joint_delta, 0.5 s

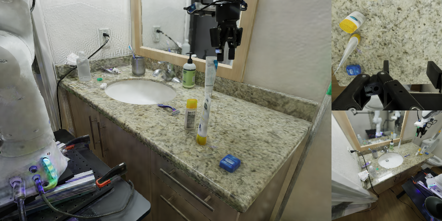R joints -22 11 2 -102 -12 112 81, 557 -256 243, -7 -16 -98, 99 -16 -5, 57. Camera -88 -580 388, 66 61 -45, 68 -73 2

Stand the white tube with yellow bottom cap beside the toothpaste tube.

R451329459240495572737499
